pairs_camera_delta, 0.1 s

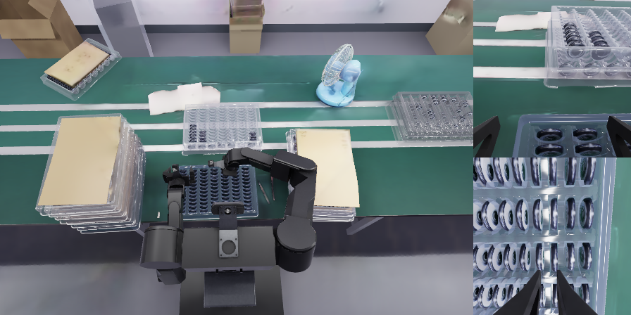R -56 78 1396, -27 46 85, -4 -88 47, 15. L -274 55 1377, -3 -65 76, 100 -3 1, 99. Camera 1360, 1 -46 -89

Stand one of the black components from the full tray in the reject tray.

R: position x=+1 y=+1 z=+2 rotation rx=+0.5 ry=+0.3 rz=-0.5 grip=+1 | L: position x=-2 y=-1 z=-1 grip=-1
